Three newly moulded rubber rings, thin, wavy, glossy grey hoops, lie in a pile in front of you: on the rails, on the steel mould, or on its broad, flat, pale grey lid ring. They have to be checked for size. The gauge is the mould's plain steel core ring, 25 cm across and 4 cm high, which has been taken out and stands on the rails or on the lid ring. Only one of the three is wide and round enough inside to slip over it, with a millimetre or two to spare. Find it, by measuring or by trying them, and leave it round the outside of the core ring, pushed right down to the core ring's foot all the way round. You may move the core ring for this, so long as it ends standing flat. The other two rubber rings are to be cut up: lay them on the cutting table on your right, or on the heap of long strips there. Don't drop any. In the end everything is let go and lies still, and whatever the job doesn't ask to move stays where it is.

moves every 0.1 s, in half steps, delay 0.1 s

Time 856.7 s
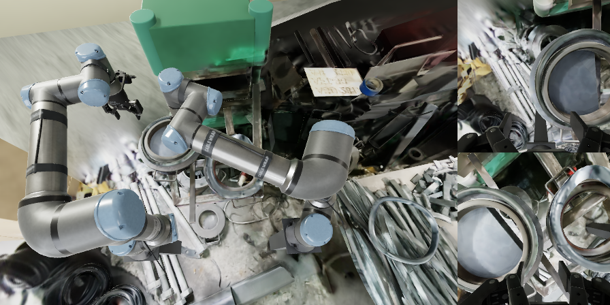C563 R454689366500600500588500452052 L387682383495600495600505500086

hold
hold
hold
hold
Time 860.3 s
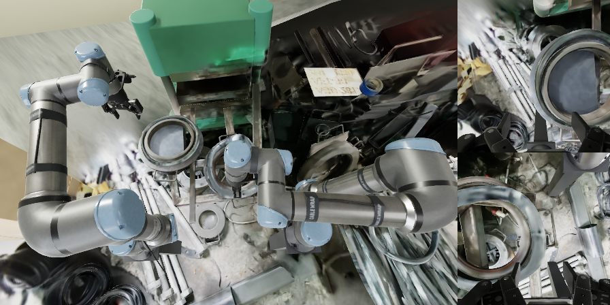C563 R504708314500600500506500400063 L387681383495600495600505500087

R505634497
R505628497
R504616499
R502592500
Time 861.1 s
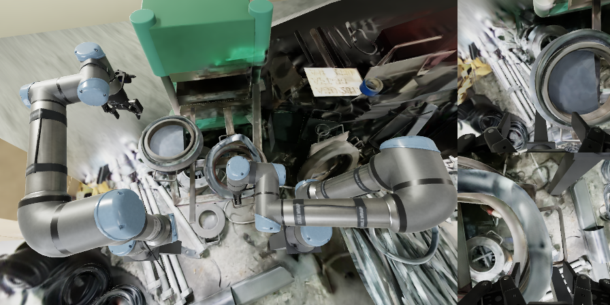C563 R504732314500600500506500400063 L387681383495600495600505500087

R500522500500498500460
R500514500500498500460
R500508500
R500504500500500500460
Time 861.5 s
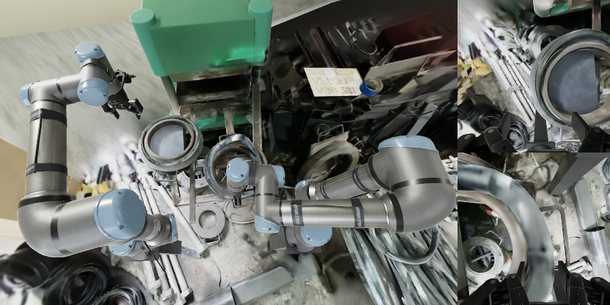C563 R505735314500600500507500400045 L387681383495600495600505500087

R500502498500500500460
R500502498500500500461
R500502498500500500461
R500490498
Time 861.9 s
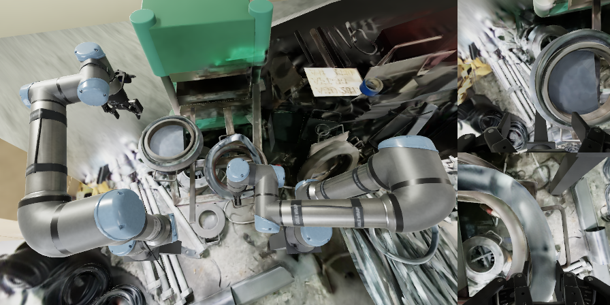C563 R505736314500600500507500400038 L387681383495600495600505500087

R500478498
R500450500
R498422500
R498394500
R498372500
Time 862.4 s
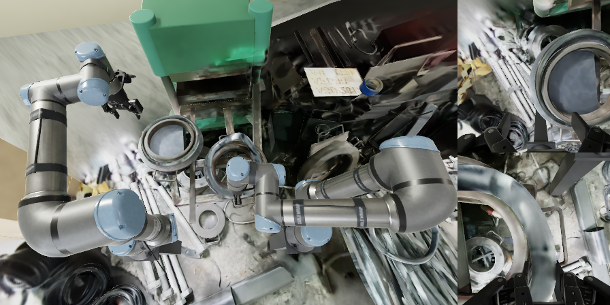C563 R505731314501600500507500400038 L387681383495600495600505500087

R498382500
R500398500
R500430500
R500456500
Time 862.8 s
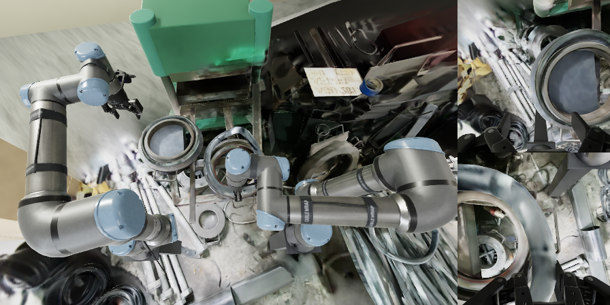C563 R505717314501600500507500400038 L387681383495600495600505500087

R500476500
R498488500
R498494498
hold
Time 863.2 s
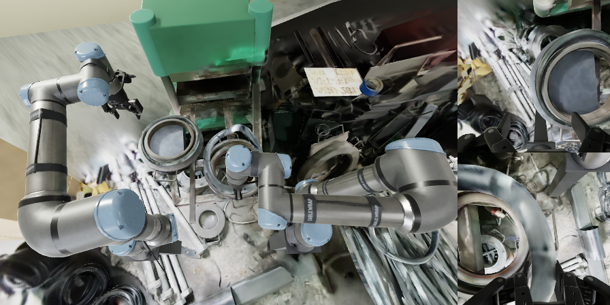C563 R505713314501600500507500400038 L387681383495600495600505500087

hold
hold
hold
hold
R500504500
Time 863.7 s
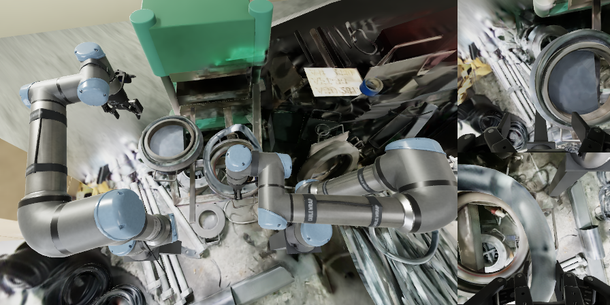C563 R504713314500600500507500400038 L387681383495600495600505500087

hold
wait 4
R512498510500504500490
R522498520500508500490
R553498548500522500490
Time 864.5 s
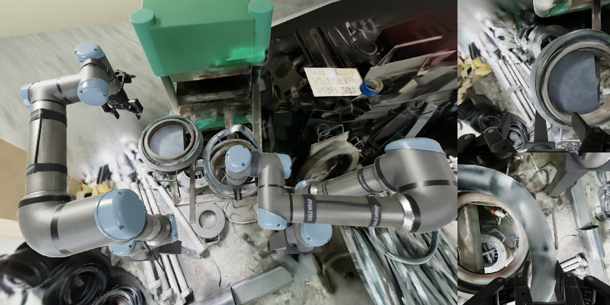C563 R505713314500600500507500400038 L387681383495600495600505500087

R578496572498532500490
R611496604498546502490
R636494627498556502490
R656494644498564502490
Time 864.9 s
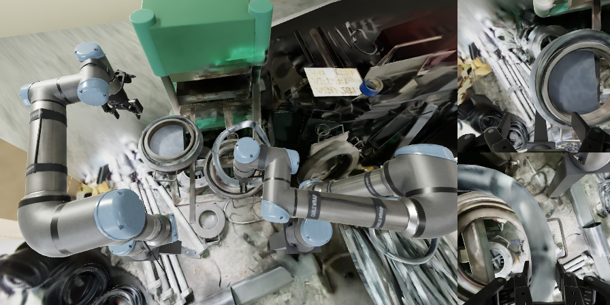C563 R515713324500600500492500400038 L387681383495600495600505500087

R668492651498568502490
R677494654498572500490
R680494653498572500490
R691494636500574500490
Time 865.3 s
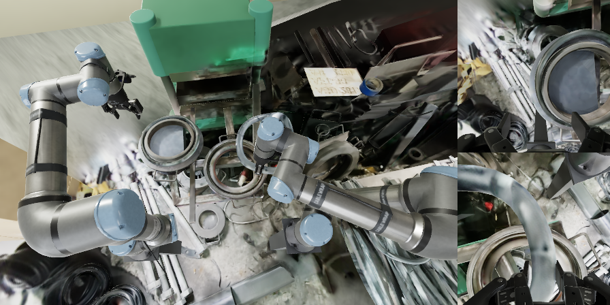C563 R535712343499600499464499407038 L387681383495600495600505500087

R702496620500574502490
R716500586500574502490
R726504558500574502490
R733508530500574502490
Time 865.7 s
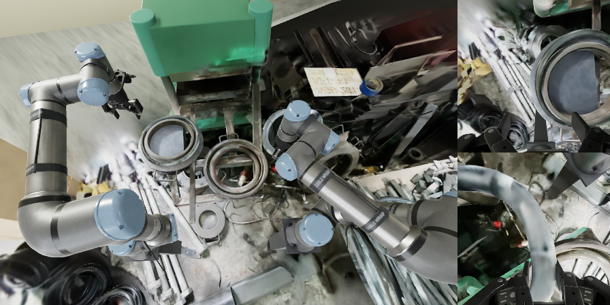C563 R556712355499600499440499420038 L387681383495600495600505500087

R737510509500574502490
R737512498500572502490
R737512492500572502490
R736514478500572502490
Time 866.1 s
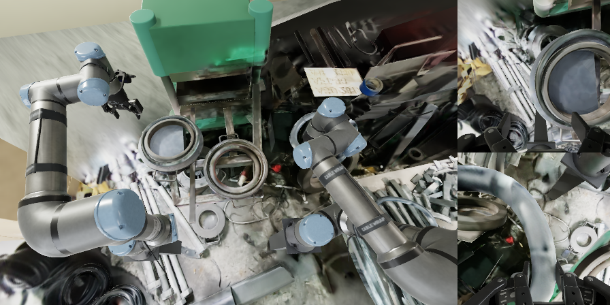C563 R584713358498600500418498442038 L387681383495600495600505500087

R736514466500572502490
R726516437500574502490
R717516413500574502490
R701516383500574502490
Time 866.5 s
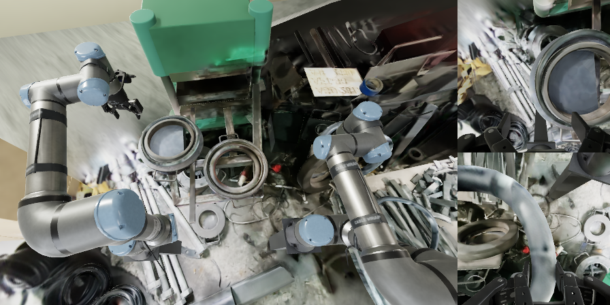C563 R613715355497600500405497469038 L387681383495600495600505500087

R688518359500574502490
R676518343500572502490
R670516334500572502490
R665516329502572502490
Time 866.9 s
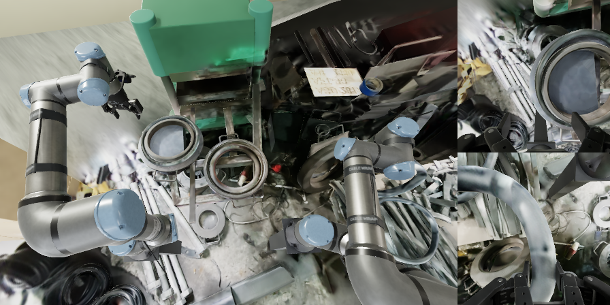C563 R636717339497600501400497500038 L387681383495600495600505500087

R662516326502572502490
R655520319502570502490
R645524313500568502490
R631528304502566502490
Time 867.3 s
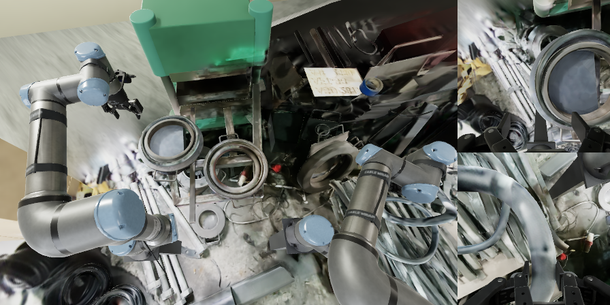C563 R656720319496600503405496530038 L387681383495600495600505500087

R619530296502562502490
R606534288502560500490
R595536285502558500490
R587538280502556500490
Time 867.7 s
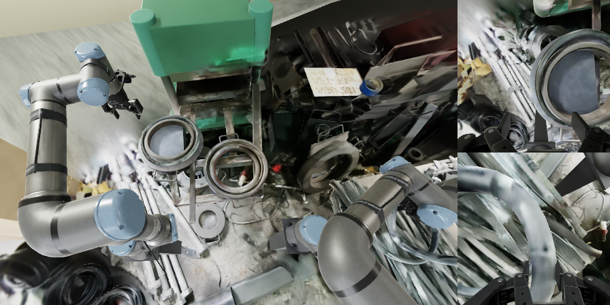C563 R673724291497600505418495556038 L387681383495600495600505500087

R585538278502556500490
R583538279502556500490
R583538277502556500490
R583540277502556500490
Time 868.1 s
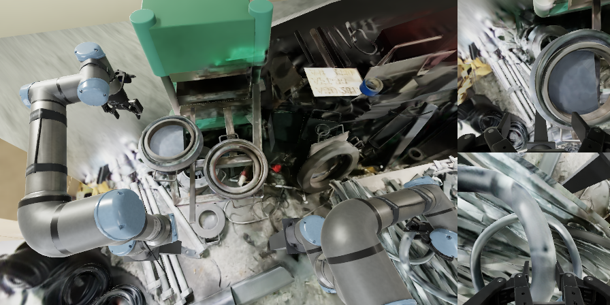C563 R682728268498600506431494572038 L387681383495600495600505500087

R583540277502556500490
R573554301500550500490
R566570323500544500490
R546586376500530500490
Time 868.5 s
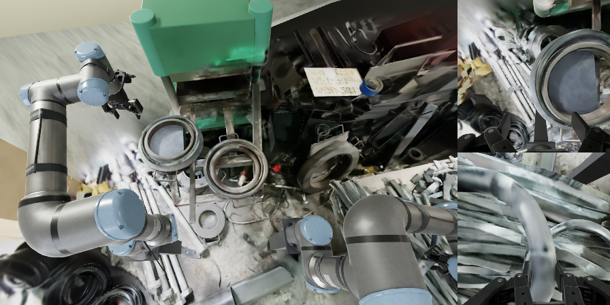C563 R692734243499600507449494586038 L387681383495600495600505500087

R528596419500520500490
R515590456500510500490
R508582478
R502568489
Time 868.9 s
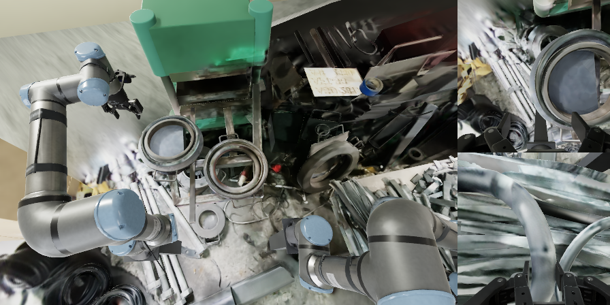C563 R696744231500600507458494591038 L387681383495600495600505500087

R501558496
R500540498
R500526498
R498516498
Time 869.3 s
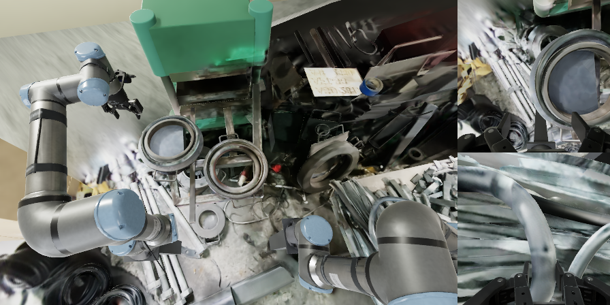C563 R696752230500600507459494591038 L387681383495600495600505500087

R500508498
hold
hold
hold
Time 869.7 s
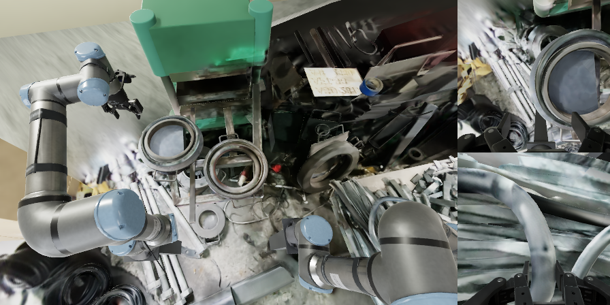C563 R696753230500600507459494591038 L387681383495600495600505500087

hold
hold
R498496500500500500524
R498494500500500500524
R498494500500500500524
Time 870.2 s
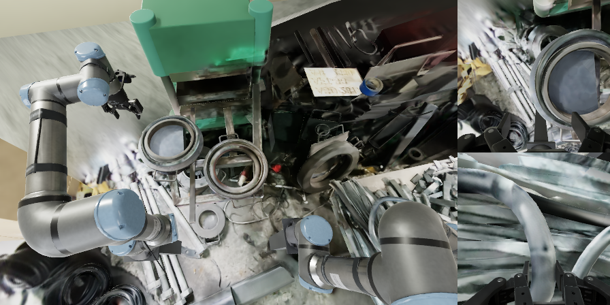C563 R696753230500600507459494591038 L387681383495600495600505500087

R500494500500500500524
R502484500500500500521
R502472500500500500506
R502438500
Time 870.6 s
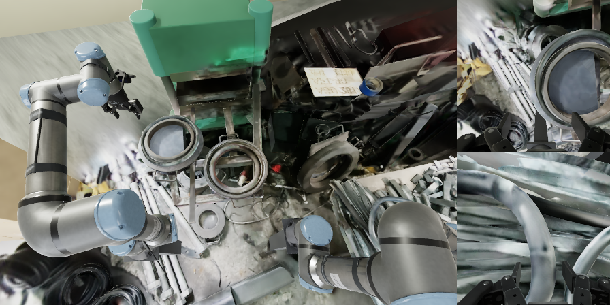C563 R696752230499600507459493591062 L387681383495600495600505500087

R502406500
R502364500500500498512
R502330500500500498512
R500324500500500498522
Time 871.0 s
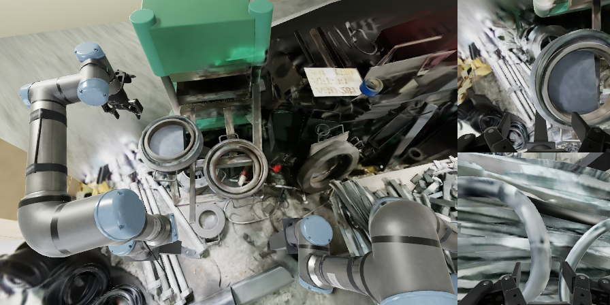C563 R696740230499600507459493591062 L387681383495600495600505500087

R500326500500500500522
R498358500500500500516
R498388500500500500513
R500426500500500500505
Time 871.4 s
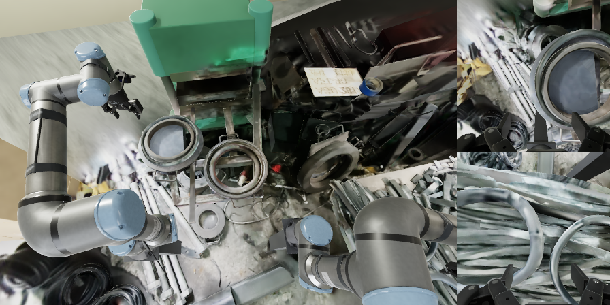C563 R696723230499600507459493591083 L387681383495600495600505500087

R500456500
R500476502
R500488502
R500494502
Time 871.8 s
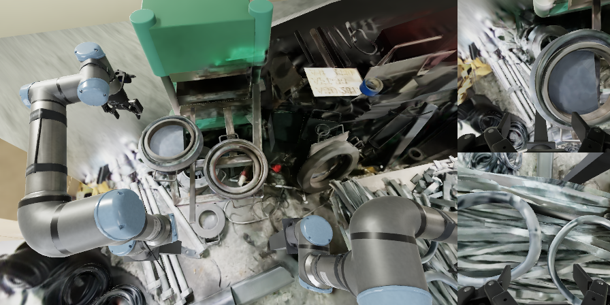C563 R696716230499600507459493591087 L387681383495600495600505500087

R502496502
hold
hold
hold
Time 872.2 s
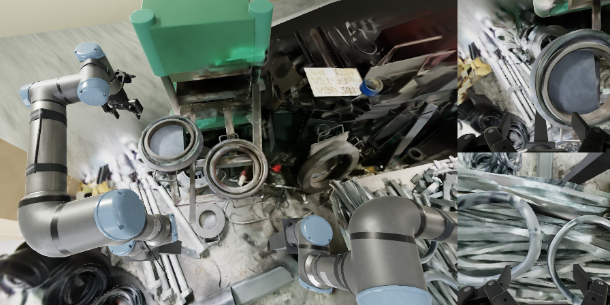C563 R696715230499600507459493591087 L387681383495600495600505500087

hold
hold
hold
hold
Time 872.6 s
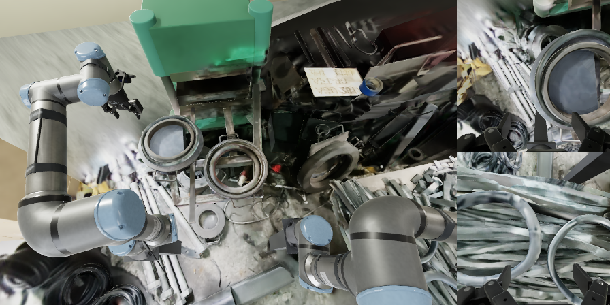C563 R696715230499600507459493591087 L387681383495600495600505500087

hold
hold
hold
hold
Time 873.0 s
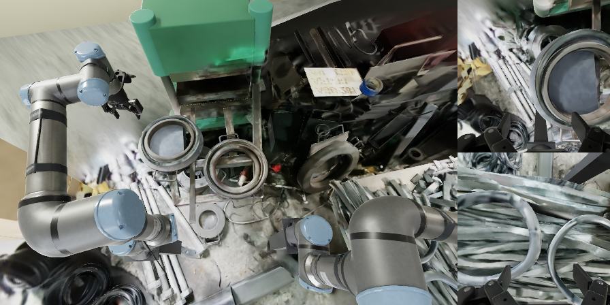C563 R696715230499600507459494591087 L387681383495600495600505500087

hold
hold
hold
hold
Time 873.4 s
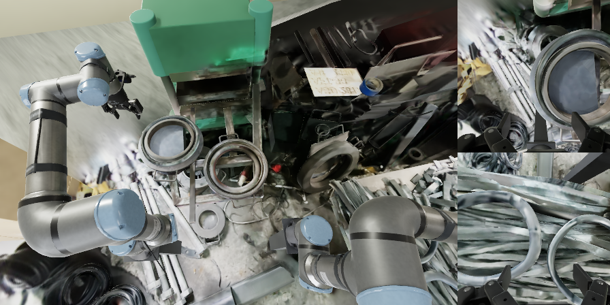C563 R696715230499600507459494591087 L387681383495600495600505500087

done
